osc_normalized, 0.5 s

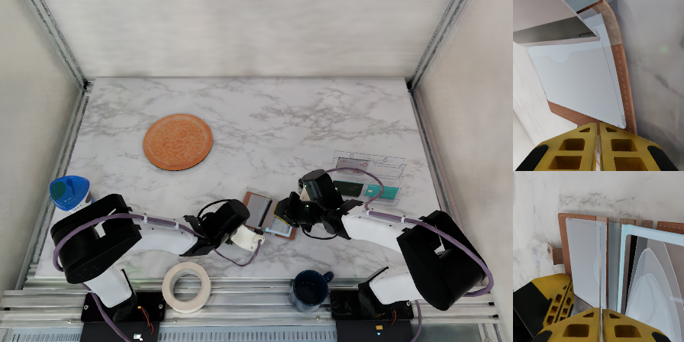R 232 -77 44, 28 66 -70, -23 -66 -71, 0. L 239 25 13, 60 -33 -73, -57 46 -68, 0. Camera -164 -6 944, 51 -2 -86, -1 -100 1

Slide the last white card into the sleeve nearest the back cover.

[-0.014, -0.041, -0.020, 0.133, -0.058, 0.011, 1.00, 0.000, 0.000, 0.000, 0.000, 0.000, 0.000, 1.00]
